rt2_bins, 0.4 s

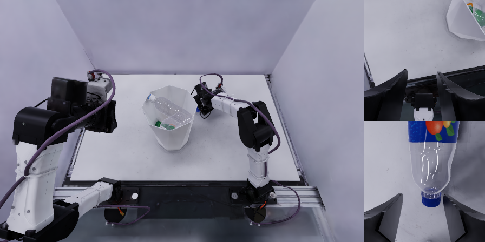R 470 -91 54, 58 -7 -81, -68 -59 -43, 63. L 192 261 344, 63 -13 -77, -21 -98 -1, 47. Camera -111 9 854, 51 0 -86, 0 -100 0

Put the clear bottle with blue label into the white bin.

0 128 127 129 127 127 128 82 128 128 128 128 128 128 126
